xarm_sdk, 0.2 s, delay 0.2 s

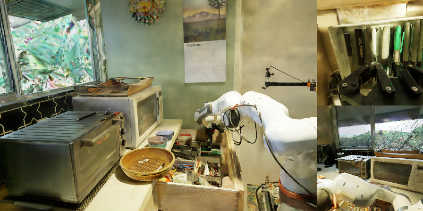R 387 -685 84, -1 0 -100, -2 100 0, 21. Camera 190 756 741, 36 -90 -22, -93 -36 -5
arm.set_servo_cartesian([386.6, -685.1, 84.4, 179.8, -0.3, -178.7])
arm.set_gripper_position(206)

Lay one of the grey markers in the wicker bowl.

arm.set_servo_cartesian([386.4, -683.8, 83.8, 179.7, -0.3, -178.7])
arm.set_gripper_position(203)
